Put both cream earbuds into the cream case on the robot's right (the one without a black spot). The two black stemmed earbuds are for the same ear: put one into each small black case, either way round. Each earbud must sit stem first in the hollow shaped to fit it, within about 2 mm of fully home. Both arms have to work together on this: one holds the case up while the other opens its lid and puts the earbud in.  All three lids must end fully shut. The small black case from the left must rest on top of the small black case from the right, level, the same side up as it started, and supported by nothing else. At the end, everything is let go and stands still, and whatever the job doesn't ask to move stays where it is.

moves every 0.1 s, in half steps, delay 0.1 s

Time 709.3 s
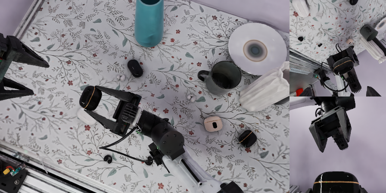C574 R472626284416457532539490591054 L448613290565576497558453567065

R572518481491508486500 L520502497528522489500
R585532476485508484500 L521504494530524489500
R575516482491508486500 L519502493526522490500
R575512482493508488500 L519500495528522489500
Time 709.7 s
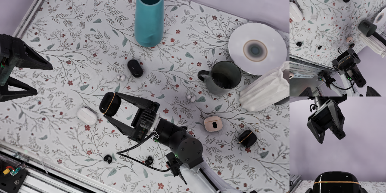C574 R483631281414466539543495590054 L450614290568574499561445556065

R575518478493506488500 L521500494530524489500
R584534474488506485500 L522502491532526488500
R572530481491506486500 L519500493528522489500
R572526481493506488500 L519498495529522487500
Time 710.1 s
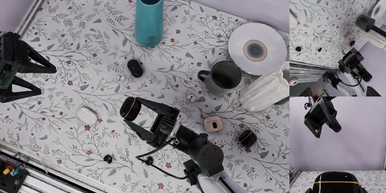C574 R496634279415473545548497588054 L452615289570571500564436543065

R572528475493506488500 L521500494531522486500
R583536471491506486500 L522502491534526487500
R568528476493506488500 L521500492530522489500
R569526478496506489500 L522496496529522487500
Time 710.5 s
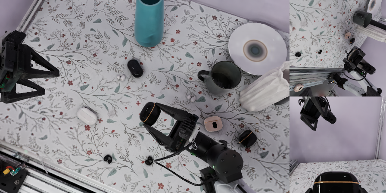C574 R506638277416479550551499586054 L453616289573569501565431532065

R569528474495504487500 L522500496529522487500
R580538468492506486500 L523500493533526485500
R569532474495504487500 L521498492530522489500
R567532474493504488500 L521496492531522486500
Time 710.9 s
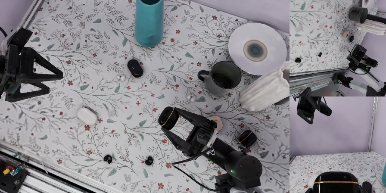C574 R517641275417485554555498583054 L455616289575566502564426519065

R566536471492504486500 L521496494531524486500
R579544466487506483500 L521500492533526485500
R566536471488504485500 L521498492530522489500
R566536471488504485500 L521498492530522489500
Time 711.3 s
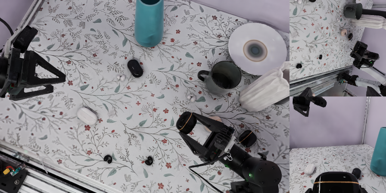C574 R530645273420492560560497580054 L457617289578562501562422503065

R565542469485502484500 L522496491531524486500
R576554463481504484500 L522498491535526485500
R563548470482504486500 L519498493529522487500
R561548468480502486500 L520496490531522486500
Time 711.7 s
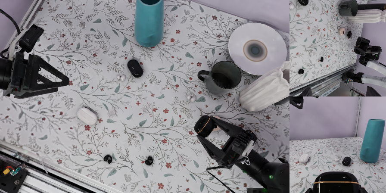C574 R540647272423498564564496577054 L458618288580560501559420491065

R559552465478502487500 L520494490533524485500
R572558460475502486500 L522498490535526485500
R561554462478502487500 L520496490529522487500
R558556461476500488500 L522496490531524486500
